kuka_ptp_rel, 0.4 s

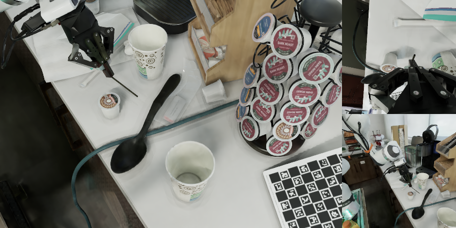R joints -36 -3 30 -148 -54 146 111, 456 -123 62, 12 -50 -85, 95 30 -4, 2. Camera 242 -663 719, 33 46 -83, 81 -59 -1

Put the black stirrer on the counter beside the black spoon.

PTP_REL {A1 0.03, A2 3.51, A3 -0.36, A4 0.95, A5 -4.96, A6 -0.32, A7 4.71}
GRIP(0.3)
